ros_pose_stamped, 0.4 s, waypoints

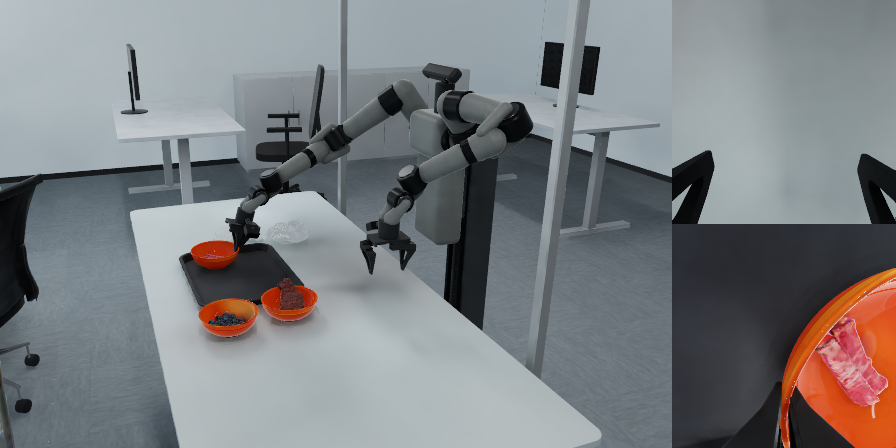R 619 -172 54, 29 4 -96, 95 8 29, 4. L 309 308 140, 2 0 -100, -100 1 -2, 89. Camera 967 1695 823, -33 -88 -34, -94 35 0
right_pose: {position: {x: 0.6191, y: -0.1719, z: 0.0538}, orientation: {x: 0.668, y: 0.729, z: 0.112, w: 0.096}}
right_gripper: {position: 0.0036}
left_pose: {position: {x: 0.3086, y: 0.3080, z: 0.1398}, orientation: {x: -0.703, y: 0.711, z: -0.007, w: 0.009}}
left_gripper: {position: 0.0893}

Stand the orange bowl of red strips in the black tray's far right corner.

right_pose: {position: {x: 0.6244, y: -0.1744, z: 0.0463}, orientation: {x: 0.668, y: 0.728, z: 0.115, w: 0.101}}
right_gripper: {position: 0.0000}
left_pose: {position: {x: 0.3085, y: 0.3078, z: 0.1398}, orientation: {x: -0.703, y: 0.711, z: -0.007, w: 0.008}}
left_gripper: {position: 0.0892}
